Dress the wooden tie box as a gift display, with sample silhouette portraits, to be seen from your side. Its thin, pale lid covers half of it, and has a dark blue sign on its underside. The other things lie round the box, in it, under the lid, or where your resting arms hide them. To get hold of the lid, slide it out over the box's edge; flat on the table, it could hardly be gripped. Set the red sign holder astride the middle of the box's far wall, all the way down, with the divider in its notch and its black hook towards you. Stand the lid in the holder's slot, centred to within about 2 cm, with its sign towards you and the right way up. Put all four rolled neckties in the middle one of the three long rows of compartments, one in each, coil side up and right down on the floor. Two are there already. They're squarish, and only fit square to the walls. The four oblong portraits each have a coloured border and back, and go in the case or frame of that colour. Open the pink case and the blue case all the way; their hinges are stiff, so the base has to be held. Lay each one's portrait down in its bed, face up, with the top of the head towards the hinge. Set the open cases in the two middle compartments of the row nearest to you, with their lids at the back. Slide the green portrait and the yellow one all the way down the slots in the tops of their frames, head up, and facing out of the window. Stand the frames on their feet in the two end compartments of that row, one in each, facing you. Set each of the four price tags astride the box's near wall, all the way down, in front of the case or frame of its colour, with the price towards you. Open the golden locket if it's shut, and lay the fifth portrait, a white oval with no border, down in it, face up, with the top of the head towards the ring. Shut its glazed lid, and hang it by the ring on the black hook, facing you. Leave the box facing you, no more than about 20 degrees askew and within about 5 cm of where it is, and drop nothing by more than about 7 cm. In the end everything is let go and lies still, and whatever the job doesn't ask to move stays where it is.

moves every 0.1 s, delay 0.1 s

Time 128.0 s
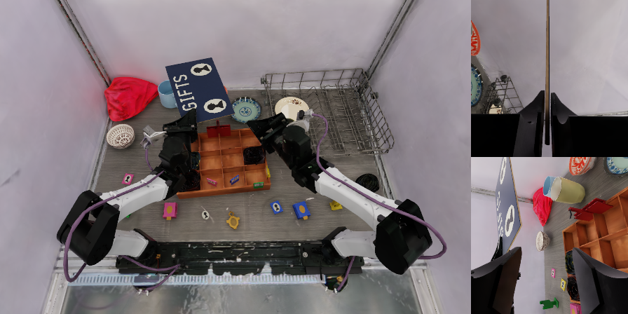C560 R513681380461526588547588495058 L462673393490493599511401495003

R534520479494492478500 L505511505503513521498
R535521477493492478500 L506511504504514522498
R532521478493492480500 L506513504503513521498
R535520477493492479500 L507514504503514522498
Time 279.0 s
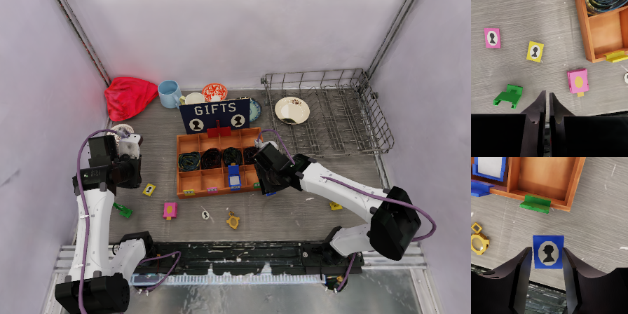C560 R523717346485590541595502531033 L419699345508582556599501484000

R484485509497508496490
R480485513500508498490
R476486516502509500490
R467489522502509500490
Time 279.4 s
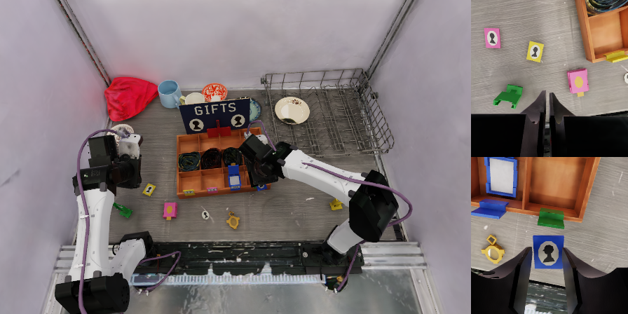C560 R516717350491592538597499525033 L419699345508582556599501484000

R474489517502507500490
R474492517503507500490
R473493517503508500490
R468493519503508500490
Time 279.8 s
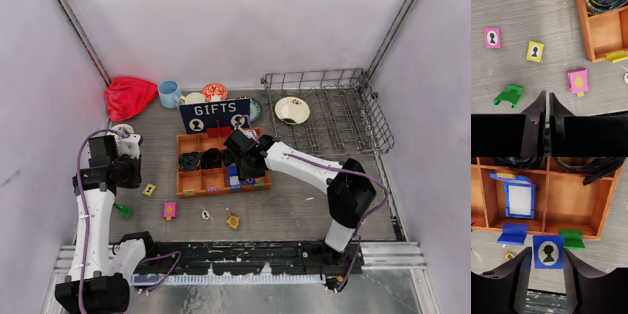C560 R508718356493592538598499519033 L419699345508582556599501484000

R466497519503508500490
R470499516503509500490
R482502510503507500490
R491506505503505500490
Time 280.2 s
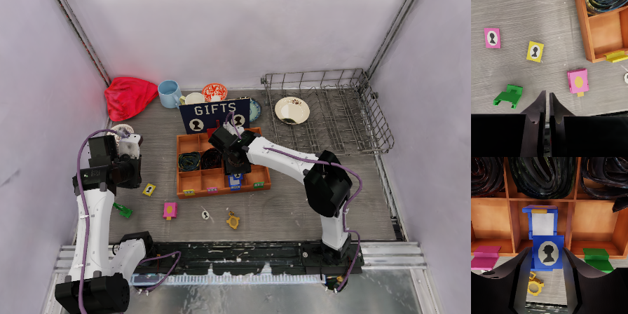C560 R497723363496592539599499512033 L419699345508582556599501484000

R498509502503503500490
R498512502504502500490
R499510501
R499510501
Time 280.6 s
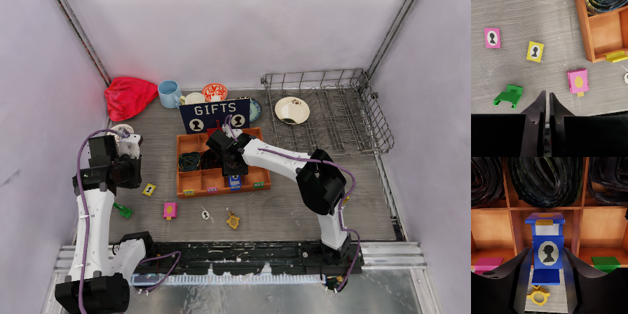C560 R496728363498592540600499509033 L419699345508582556599501484000

R498508501
R498508501
R498505501
R498504501
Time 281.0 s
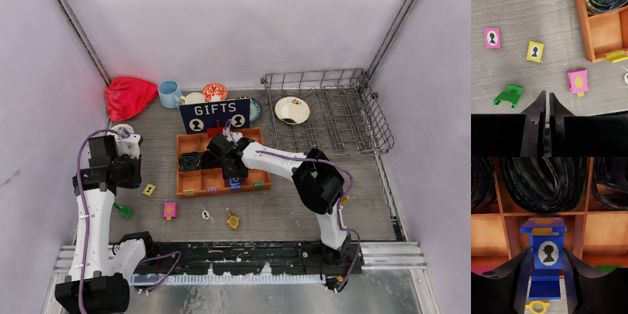C560 R496732363498592540600499508033 L419699345508582556599501484000

R498502500
R499502500
R499504500
R499504500
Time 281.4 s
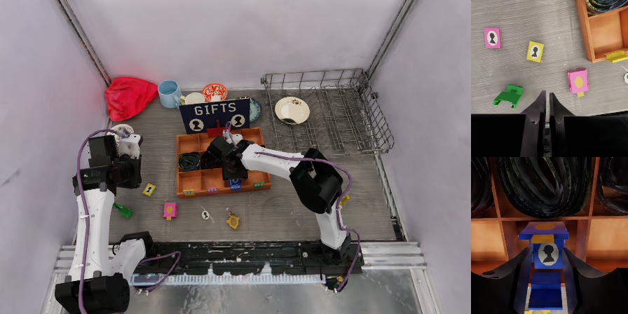C560 R495735364497591541600499508033 L419699345508582556599501484000

R499503500
hold
R499496500
R500494499
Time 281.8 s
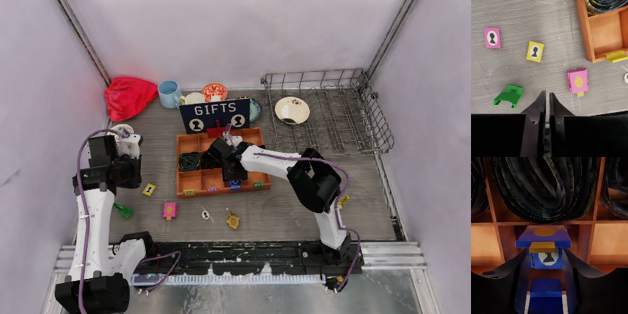C560 R495737364497591541600499508033 L419699345508582556599501484000

R500494499
R500494499
R501495499
R501495500
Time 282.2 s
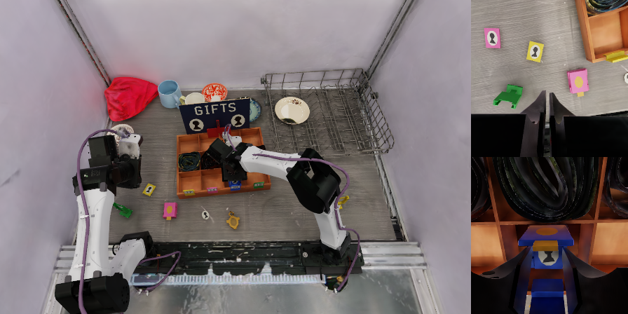C560 R495737363498591542600498508033 L419699345508582556599501484000

R502495500
R501496499
R501496499
R500496500
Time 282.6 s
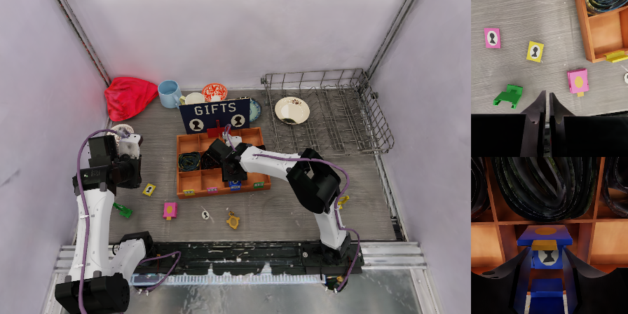C560 R495737363499591542600498508033 L419699345508582556599501484000

R500495500
R499495500
R499495501
R498495501
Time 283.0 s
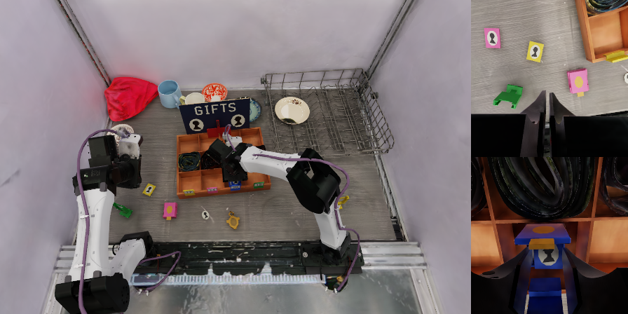C560 R496737363499591542600497508033 L419699345508582556599501484000

R498496501
R498497501
R498498501
hold
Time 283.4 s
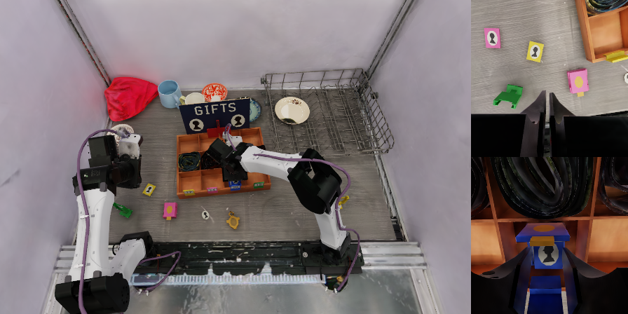C560 R496736363499591542600498508033 L419699345508582556599501484000

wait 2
R497502500499500501490
R496505499
R496505499
R496505499
R496505499
R496505499
R496505499
R497505500
R497505500
R498505500
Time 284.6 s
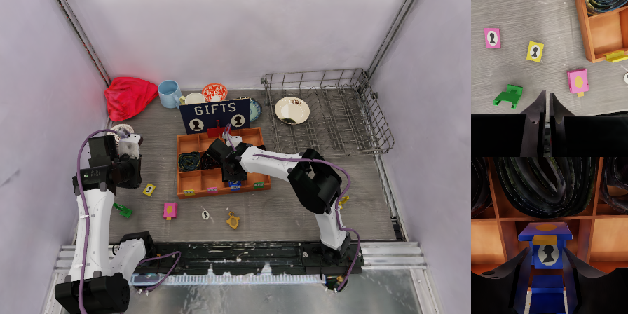C560 R495736363498591542600498508033 L419699345508582556599501484000

R499505499
R500505499
R500504499
R500502500
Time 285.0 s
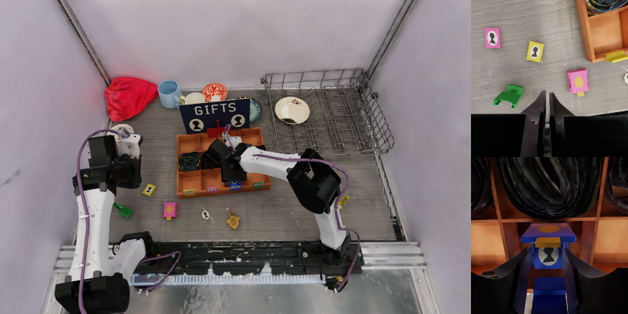C560 R494737363498591542600499508033 L419699345508582556599501484000

hold
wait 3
R502500501499498501490
R503501503499496500490
R504502502499496500490
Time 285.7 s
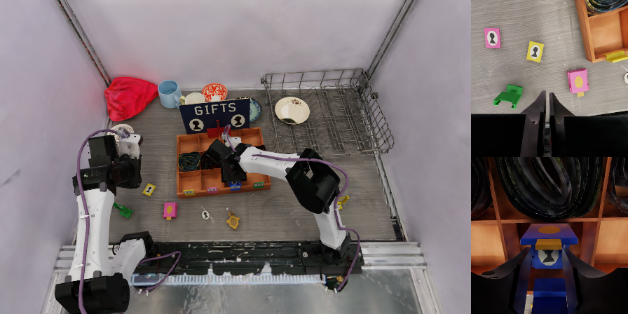C560 R494738363497591541600499508033 L419699345508582556599501484000

R504501502
R505501501
R506502501
R506502502
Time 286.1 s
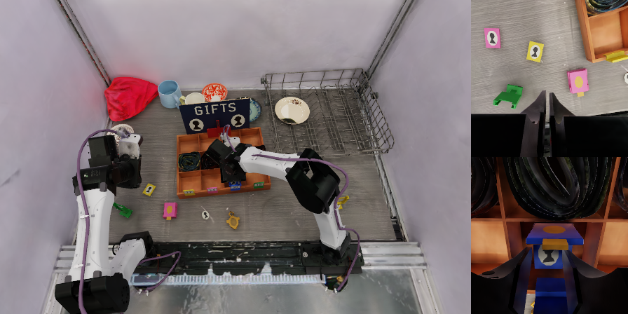C560 R493738363496591540599500511033 L419699345508582556599501484000

R506502502
R506502500
R504502498
R503501497
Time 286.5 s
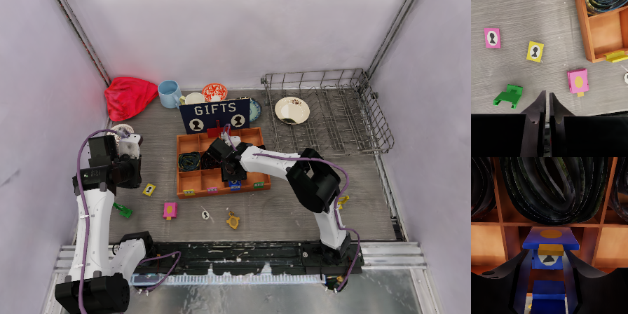C560 R494738364495591541599500512033 L419699345508582556599501484000

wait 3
R500498500
R500498500
hold
hold
R500498500
hold
hold
R499500499502500501490
R499501498504500501490
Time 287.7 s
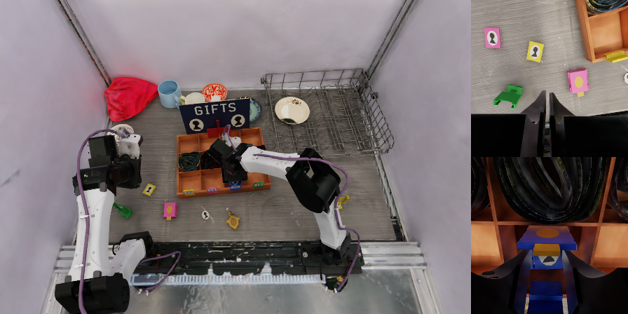C560 R495739363496592540599499512033 L419699345508582556599501484000

R499503499505500501490
R498502502506500501490
R496501503505500500490
R496501503504500500490
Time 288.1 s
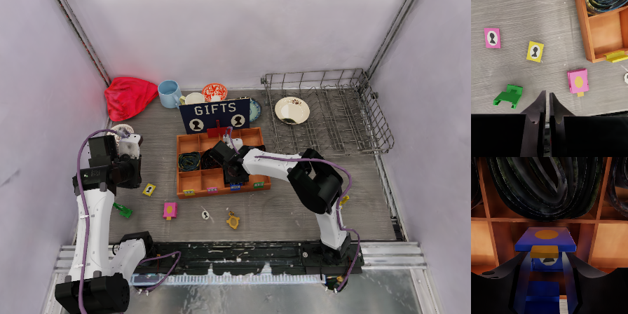C560 R496740362495591541599500512033 L419699345508582556599501484000

R497501503504500500490
R497501502503500499490
R498502502503501499490
R498501502
